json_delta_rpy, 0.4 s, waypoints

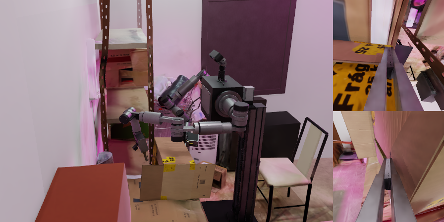R 259 215 198, 24 94 -25, 97 -23 9, 0. L 472 197 165, -24 -6 -97, 19 -98 2, 0. Camera 527 1773 1033, -10 -93 -34, -99 11 0

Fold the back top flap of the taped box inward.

{"right": {"position": {"x": 0.2, "y": -0.2, "z": 0.3}}, "left": {"position": {"x": -8.9, "y": -0.4, "z": 1.4}, "rotation": {"roll": 0.1, "pitch": 1.8, "yaw": 0.0}}}
